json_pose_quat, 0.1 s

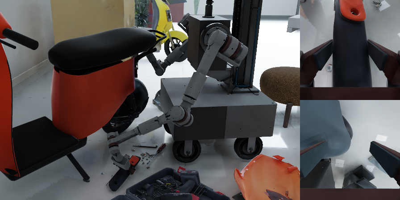R 390 -398 382, -1 -1 -100, -1 -100 1, 78. L 490 274 37, -18 -63 -75, -81 53 -25, 62. Camera 524 1833 1016, -10 -93 -34, -99 11 0
{"right": {"position": [0.390, -0.398, 0.382], "rotation": [0.003, 1.000, -0.003, -0.004], "gripper": 0.078}, "left": {"position": [0.490, 0.274, 0.037], "rotation": [0.235, 0.411, -0.841, 0.262], "gripper": 0.062}}

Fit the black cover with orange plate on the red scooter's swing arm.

{"left": {"position": [0.490, 0.273, 0.049], "rotation": [0.232, 0.410, -0.842, 0.263], "gripper": 0.021}}
